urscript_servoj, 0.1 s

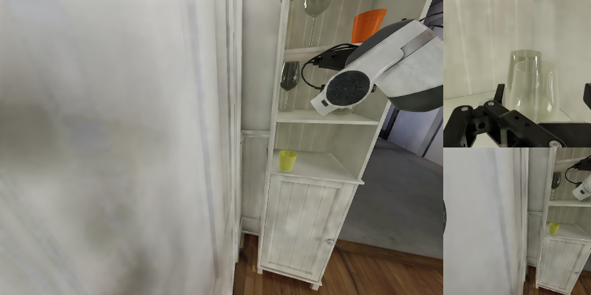R joints 6 -3 23 -135 -104 107 -44, 603 71 365, 77 -64 -2, -64 -77 0, 88. Camera 21 557 382, 92 -2 -38, -3 -100 -3
servoj([0.1039, -0.0527, 0.3936, -2.3644, -1.8204, 1.8616, -0.7627])
rq_move(1)

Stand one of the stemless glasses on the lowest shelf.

servoj([0.0848, -0.0332, 0.3687, -2.3494, -1.8850, 1.9101, -0.7326])
rq_move(0)
